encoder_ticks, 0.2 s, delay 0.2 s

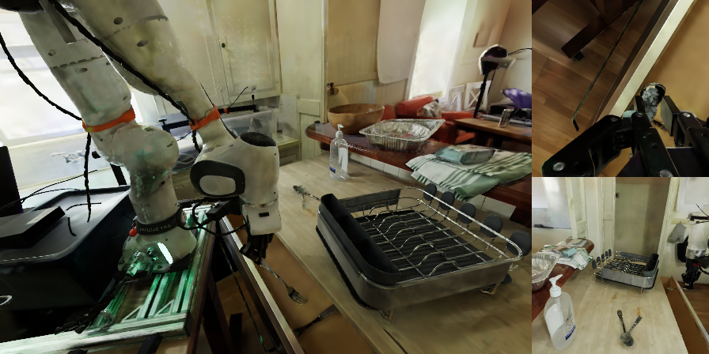R joints 53 -11 -86 -168 -26 158 32, 266 -106 61, -11 11 -99, 64 77 1, 22. Camera 286 -556 514, 5 90 -43, 99 -10 -11
2648,1917,1071,133,1749,3846,2414,22

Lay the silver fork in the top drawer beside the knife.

3235,1785,470,250,1415,3902,2527,0
